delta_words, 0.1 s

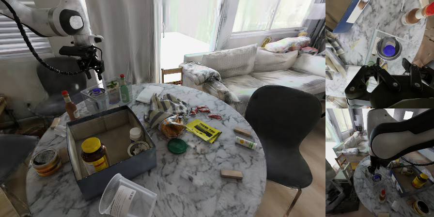R -352 348 772, 4 100 1, -95 4 30, 64. Camera 551, 0 57 82, 100 0 0

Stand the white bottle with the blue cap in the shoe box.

R left 6 up 1 near 9 tipnear 1 ccw 2 tipleft 3 close 1
